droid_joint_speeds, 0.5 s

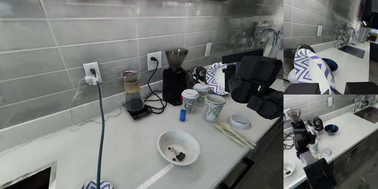R joints 24 92 62 33 52 -15, 460 51 229, 88 -47 3, -46 -85 23, 9. Camera 21 417 433, 88 4 -47, 0 -100 -7

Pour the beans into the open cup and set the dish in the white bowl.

[0.06, 0.07, -0.12, 0.39, 0.03, -0.30, 1.00]
